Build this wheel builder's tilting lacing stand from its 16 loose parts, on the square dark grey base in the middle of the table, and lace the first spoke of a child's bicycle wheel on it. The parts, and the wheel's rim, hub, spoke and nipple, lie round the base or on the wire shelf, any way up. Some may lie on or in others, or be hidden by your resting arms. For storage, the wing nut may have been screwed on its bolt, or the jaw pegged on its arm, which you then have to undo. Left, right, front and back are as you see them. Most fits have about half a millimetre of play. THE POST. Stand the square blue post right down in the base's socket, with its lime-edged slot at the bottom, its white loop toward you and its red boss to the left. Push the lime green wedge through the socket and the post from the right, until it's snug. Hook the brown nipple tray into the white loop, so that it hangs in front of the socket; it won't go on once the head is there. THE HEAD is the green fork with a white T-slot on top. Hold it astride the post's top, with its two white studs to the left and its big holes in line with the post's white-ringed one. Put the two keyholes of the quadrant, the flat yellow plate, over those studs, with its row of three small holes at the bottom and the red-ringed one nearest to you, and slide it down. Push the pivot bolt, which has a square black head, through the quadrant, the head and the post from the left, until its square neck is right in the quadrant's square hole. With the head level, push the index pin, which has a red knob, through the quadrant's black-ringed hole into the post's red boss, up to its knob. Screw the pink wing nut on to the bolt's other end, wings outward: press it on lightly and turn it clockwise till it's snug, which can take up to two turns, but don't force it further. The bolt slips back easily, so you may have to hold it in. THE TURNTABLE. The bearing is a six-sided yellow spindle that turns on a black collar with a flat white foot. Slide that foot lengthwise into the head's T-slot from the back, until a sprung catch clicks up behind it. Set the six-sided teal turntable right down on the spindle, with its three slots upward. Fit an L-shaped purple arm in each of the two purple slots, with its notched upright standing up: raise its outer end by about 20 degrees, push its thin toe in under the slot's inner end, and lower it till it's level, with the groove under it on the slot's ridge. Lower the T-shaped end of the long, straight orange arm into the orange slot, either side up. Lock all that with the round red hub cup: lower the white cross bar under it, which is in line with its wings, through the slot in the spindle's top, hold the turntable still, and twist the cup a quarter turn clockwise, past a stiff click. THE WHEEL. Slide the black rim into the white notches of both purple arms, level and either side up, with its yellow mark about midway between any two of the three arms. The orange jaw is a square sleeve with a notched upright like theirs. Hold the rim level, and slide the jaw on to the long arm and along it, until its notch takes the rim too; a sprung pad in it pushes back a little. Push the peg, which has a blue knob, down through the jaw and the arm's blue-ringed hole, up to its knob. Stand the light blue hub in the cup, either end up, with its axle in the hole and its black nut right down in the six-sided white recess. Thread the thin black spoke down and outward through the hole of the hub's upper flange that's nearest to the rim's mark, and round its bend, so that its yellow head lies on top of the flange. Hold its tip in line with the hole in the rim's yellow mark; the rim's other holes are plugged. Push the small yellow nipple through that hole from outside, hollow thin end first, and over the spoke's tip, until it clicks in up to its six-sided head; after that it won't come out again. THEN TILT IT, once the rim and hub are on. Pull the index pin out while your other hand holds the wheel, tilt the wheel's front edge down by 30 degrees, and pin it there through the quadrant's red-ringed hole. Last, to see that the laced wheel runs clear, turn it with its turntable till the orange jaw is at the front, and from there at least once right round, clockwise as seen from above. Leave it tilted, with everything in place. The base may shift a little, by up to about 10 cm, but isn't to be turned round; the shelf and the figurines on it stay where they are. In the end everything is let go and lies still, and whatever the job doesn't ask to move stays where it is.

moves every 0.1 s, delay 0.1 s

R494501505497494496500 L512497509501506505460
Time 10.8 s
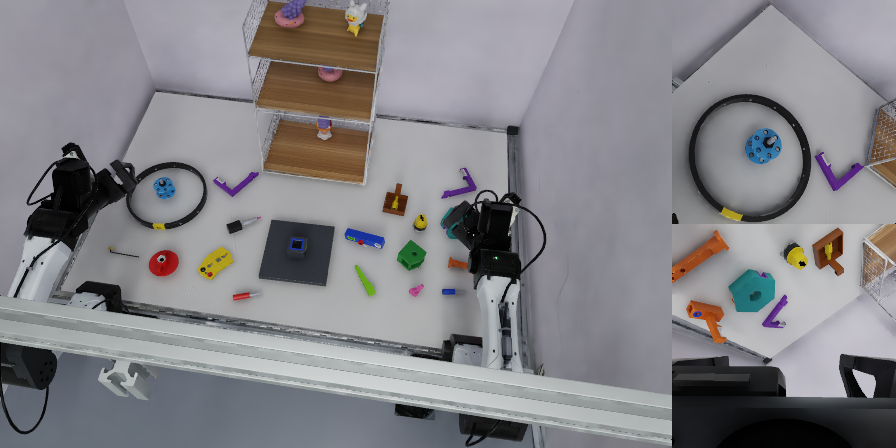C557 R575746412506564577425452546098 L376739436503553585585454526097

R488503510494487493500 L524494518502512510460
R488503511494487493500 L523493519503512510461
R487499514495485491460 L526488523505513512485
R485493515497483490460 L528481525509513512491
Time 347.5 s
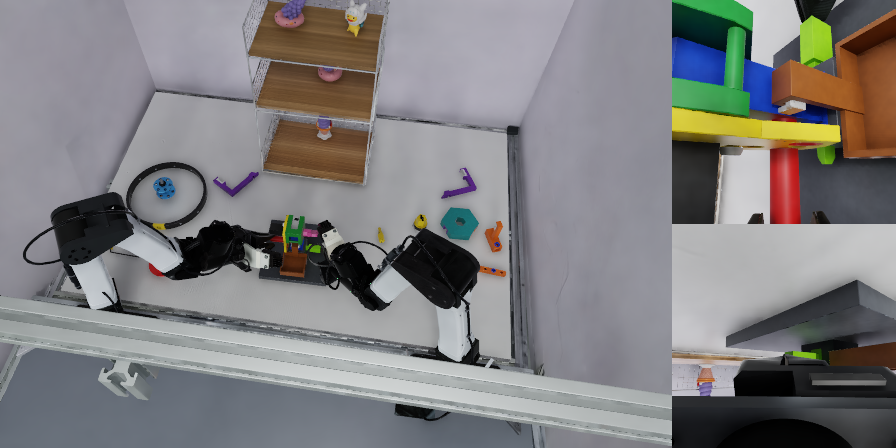C557 R492791420454549574415500448000 L462784423572545553492581442021

R447452486507479520500
R447452486507479520500
R447452486507479520500
R447452487507479520500
R447452486507479520500
R447452486507479520500
R447452486507479520500
R447452486507479520500
R447452486507479520500
R447452487507479520500
R500500500500500500500
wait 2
R497499499
R509502497497500501500 L488503494494498502500
R522505495493501500500 L476507489488496504500
R530508494489505500500 L470511490482493504500
R536510494485508499500 L468515494477490504500
R535509494482512500500 L469516501474486503500
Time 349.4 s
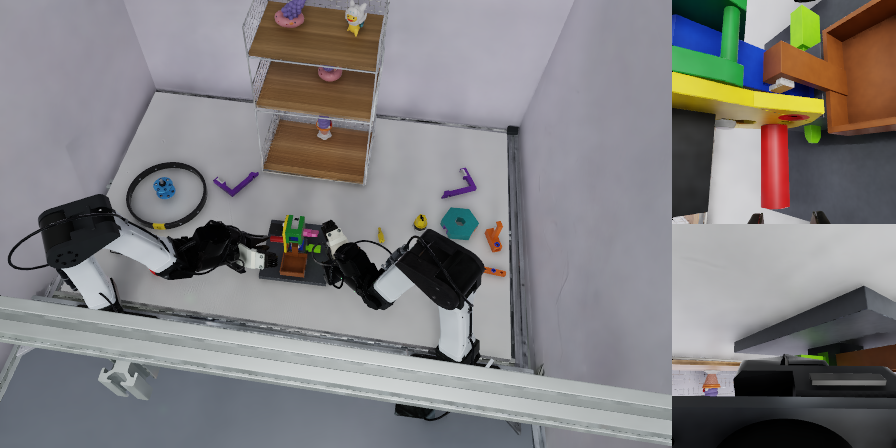C557 R495791420456552573414497450000 L458784421569551551492576436021

R534511492479513500500 L470514506473484503500
R535509491478516500500 L471500508474482500500
R536504492478518500500 L475486510477481497500
R536497492478519501500 L476477510478480495500
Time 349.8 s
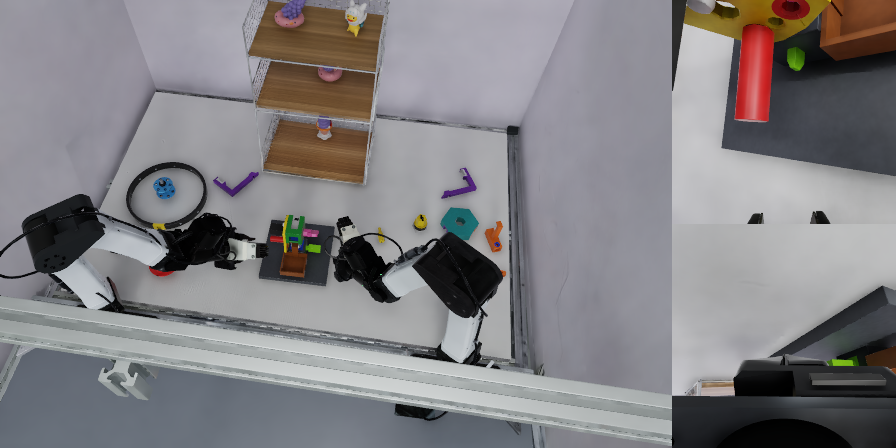C557 R504792419465563569408489463000 L448788423559565548500560420021

R538495490479520501500 L474476507478480495500
R541495486479521501540 L471478504478479495500
R543496482479521500540 L468479501478479496500
R544494483480522499540 L466479497478479496500
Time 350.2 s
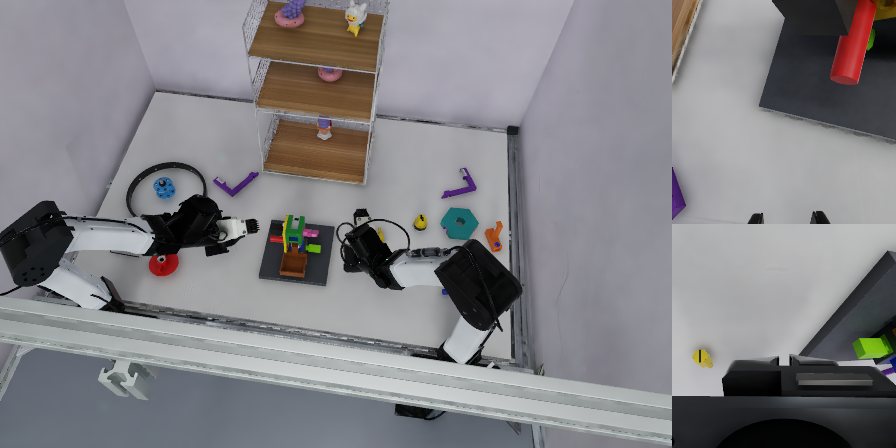C557 R512788419475573564403482483024 L441781427554569548519546413021

R545492486482522498518 L465478496478479496500
R545493498486522496513 L464478493479479495500
R547495509488522494505 L464480490479479495500
R540499510491517493500 L472486489483484497500
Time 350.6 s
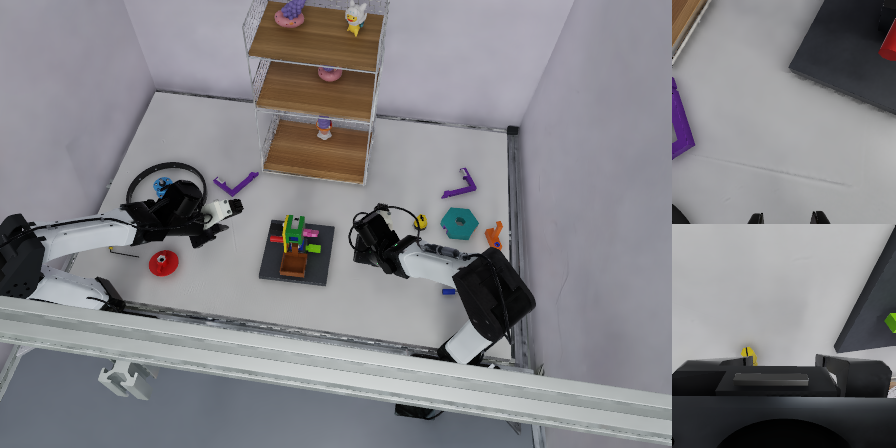C557 R522784419487581558402480505055 L432773428548575546538530413021

R540502514492516491500 L474486488484485497500
R541506515492516490500 L475485488486486496500
R541506517493515490500 L476484489487486496500
R544504520494516491500 L475480488489485495500
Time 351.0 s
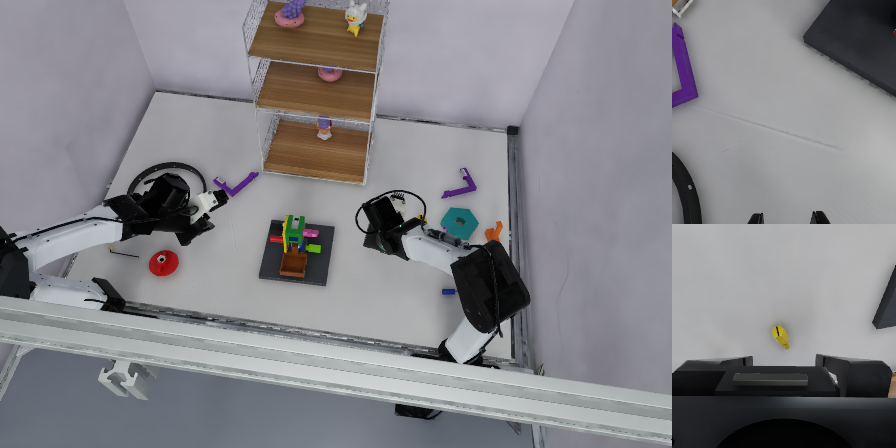C557 R531783426499584554404485522056 L424770426543579543551518416021

R544503519494516491500 L477480487489486495500
R543503518494515492500 L477482487489486495500
R534504510495511493500 L483486490491489496500
R529508505495509493500 L486488490492491496500
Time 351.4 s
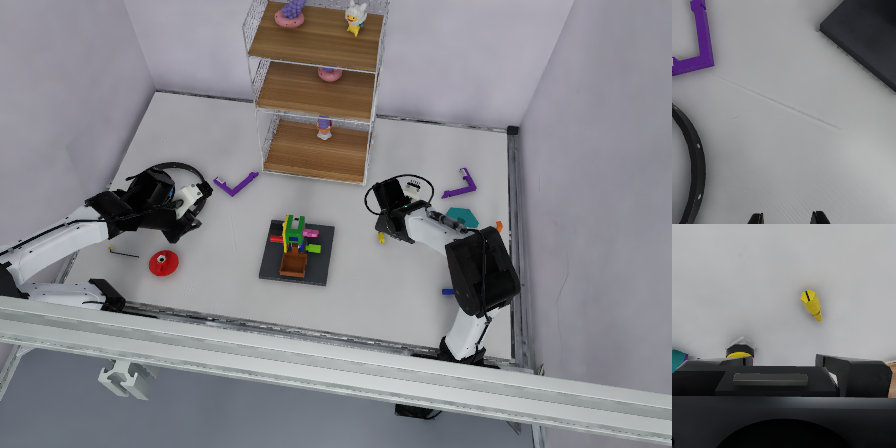C557 R541783435511585551407490536056 L418765423541581542562510422021

R525510502495507494500 L488490491493492496500
R525511504495507494500 L488488492495493496500
R525510504496507495500 L490487493496493496500
R522507503496506495500 L493487494497494496500
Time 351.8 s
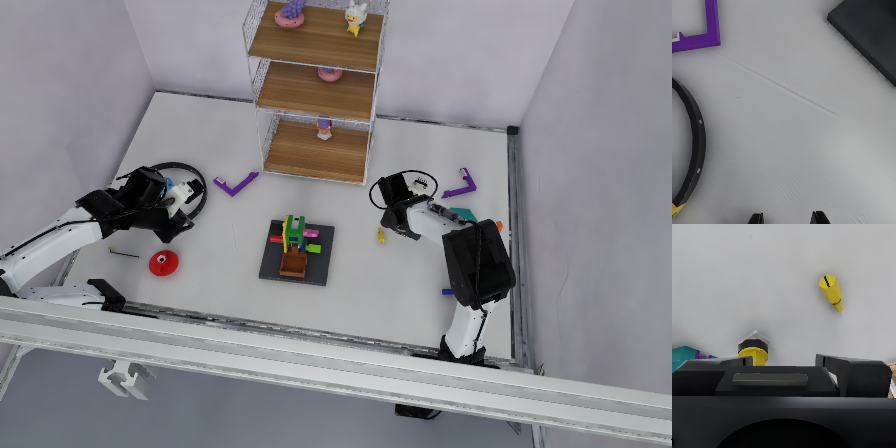C557 R545785437516586548409494541056 L414763422539582541567505426021

R519506502497505496500 L494489495497495497500
R518505502497504496500 L494490496497495497500
R518506501497504496500 L494489496497495497500
R518506502497504496500 L494489496498495496500
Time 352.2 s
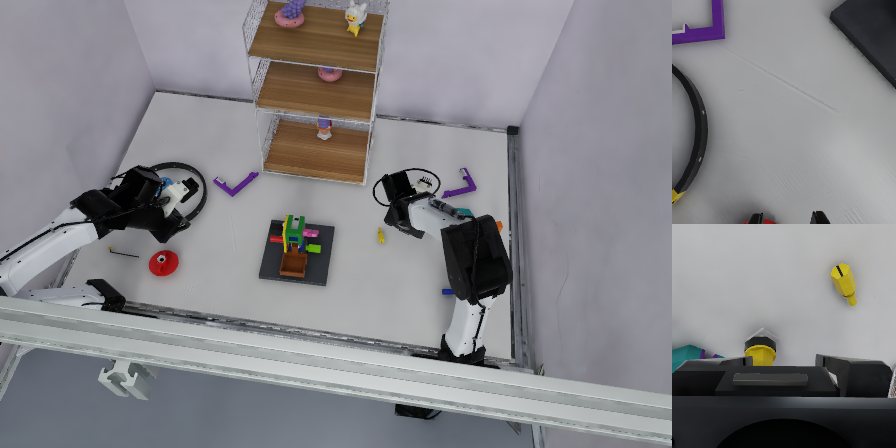C557 R548787439518587547410495544056 L413762421539583541569503428021

R516504502497504496500 L495489497498496497500
R514503500498503496500 L496491497498497497500
R513501498498502496500 L498492498498497497500
R512501496498502496500 L499494498499498497500
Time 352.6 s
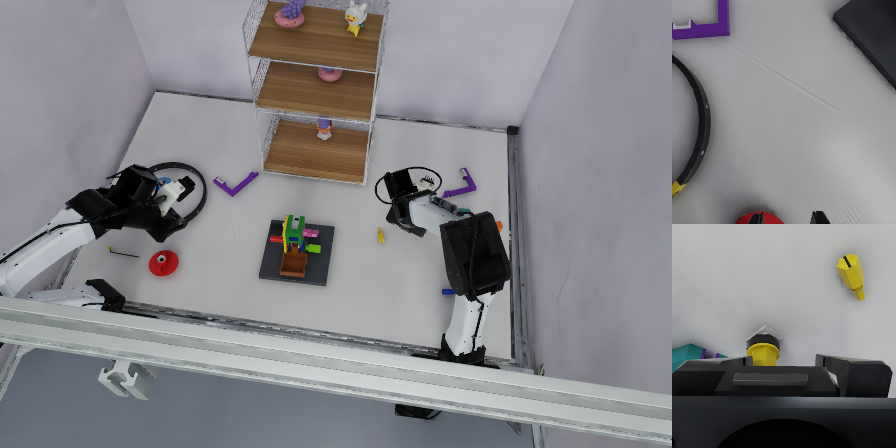C557 R549788441520587546411496546056 L411760420539583541571502429021

R512502496498502497500 L499494498499498498500
R512502496498502497500 L499493499499498498500
R511502496498502497500 L499494499
R507502495498501497500 L500495500
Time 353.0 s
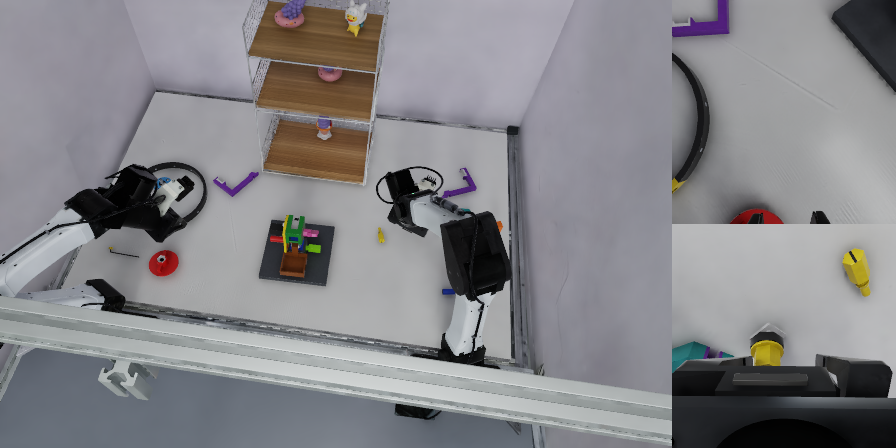C557 R551788441521586546412497547056 L411760420539583541572500430021

R503502495
R501502496
R500502497
R499501498
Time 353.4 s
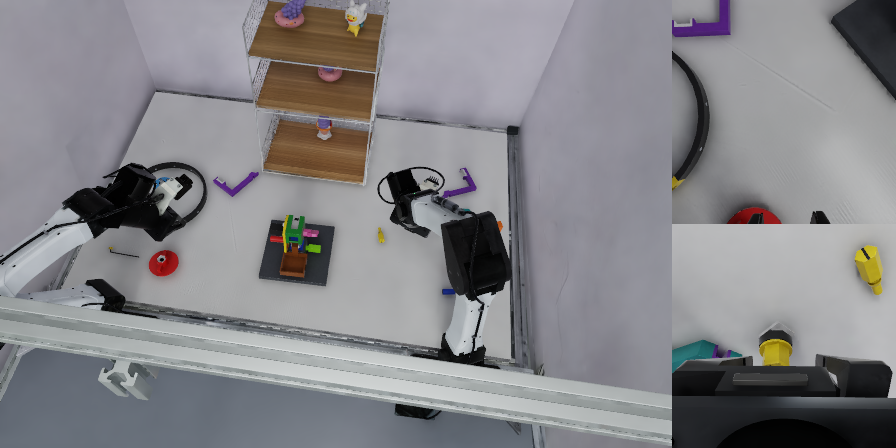C557 R553788440523586544412499548056 L411759420540582541572499431021

R499501499
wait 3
R501507503
R502511506
R503514508
R504514509
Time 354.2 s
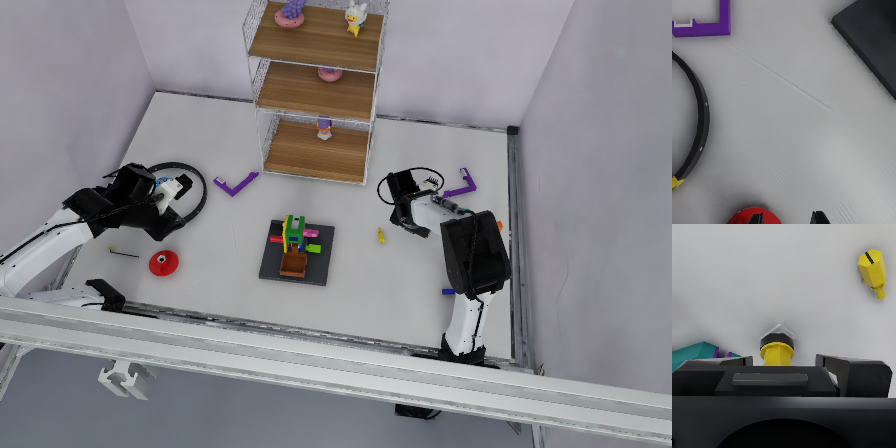C557 R553789440524587543412501547056 L411759420540582541572499431021

R505511509
R504509509503500502500
R504510507
R503511506501500502500
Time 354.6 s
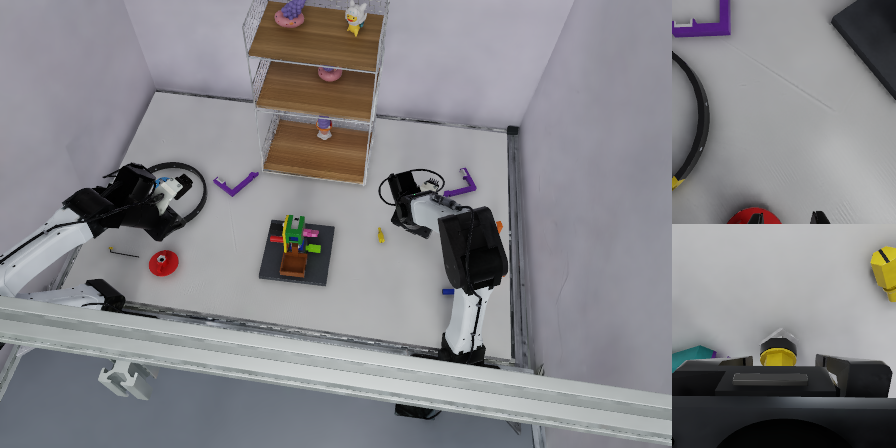C557 R554792441525587543412501548056 L411759420540582541572499431021

R503512505
R501509505
R500506505
R499504504
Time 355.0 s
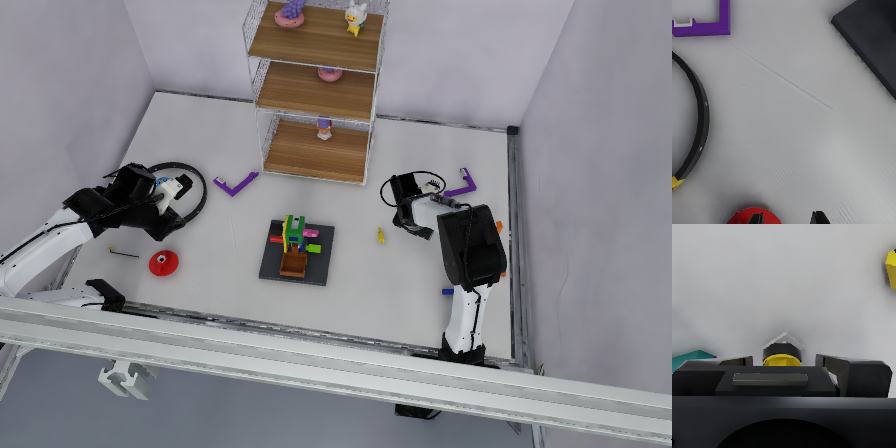C557 R555794442525587543412502548056 L411759420540582541572499431021

R499504503
R499504502
R499504502
R499504502
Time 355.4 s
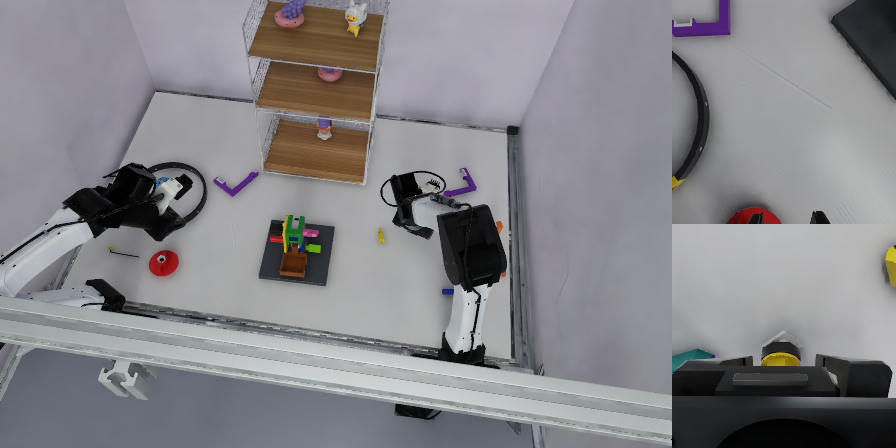C557 R556795443525586544412501548056 L411759420540582541572499431021

R498503501
R498502500
hold
hold
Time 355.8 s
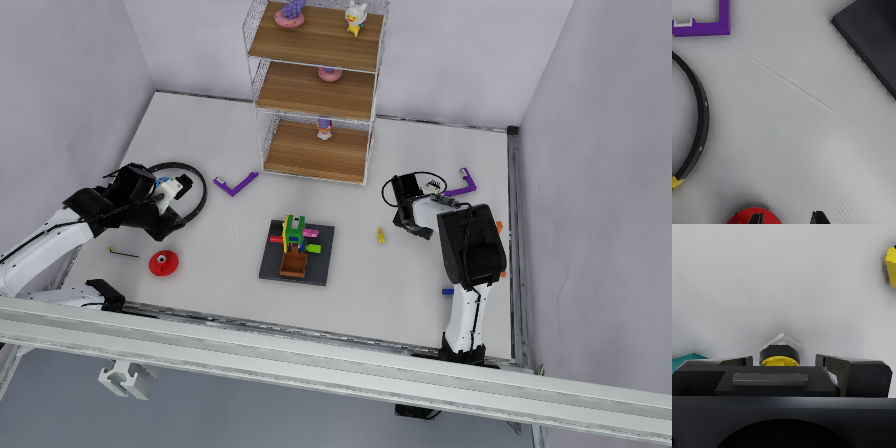C557 R555796443523587544412500548056 L411759420540582541572499431021

hold
hold
R501500497498500499460 L501500499
R501502494496500498460 L501500498500502499500
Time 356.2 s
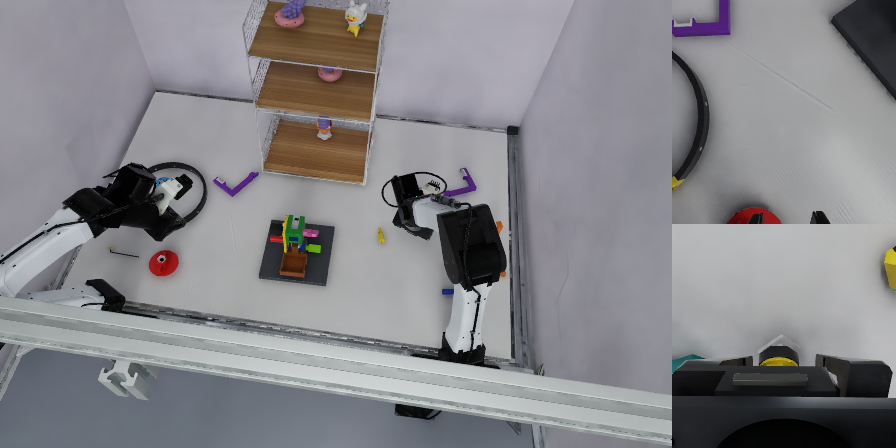C557 R555796443523587544412499548049 L411759420540582541572499431021

R498487492495496498460 L511500499497507499500
R494473490493493497468 L520499501494513499500
R493468490493492497468 L522499501493514499500
R481461493494486497468 L527500501491518498500
